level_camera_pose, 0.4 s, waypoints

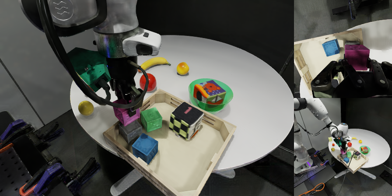R -64 323 329, -1 100 -2, -60 1 80, 48. Camera 461, -2 66 75, 100 2 0
R484581332499600498440501580048

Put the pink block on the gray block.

R485581333500600500441500581009
